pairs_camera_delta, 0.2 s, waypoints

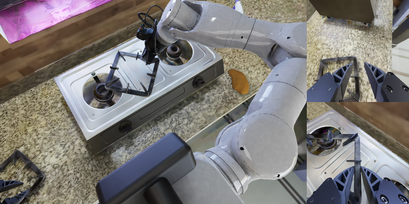R -36 -179 787, -49 25 83, 22 -89 40, 17. L -438 290 657, 33 0 94, 75 61 -26, 40. Camera 830, 1 -41 -91

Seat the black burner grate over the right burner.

R: position x=+56 y=-23 z=+13 rotation rx=-0.1 ry=+4.5 rz=+10.1 grip=-17 | L: position x=-39 y=+47 z=+7 rotation rx=-0.8 ry=-1.5 rz=-3.2 grip=+1
